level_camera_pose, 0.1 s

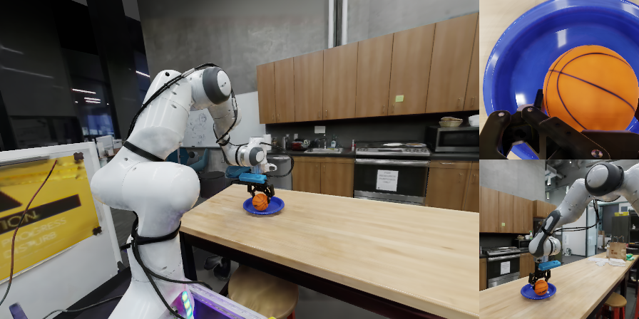R 77 437 935, 0 100 -1, -80 0 59, 88. Camera 477, -2 21 98, 100 9 0
R519609484500600499420500559088

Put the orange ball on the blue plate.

R519608484500600499420500559088
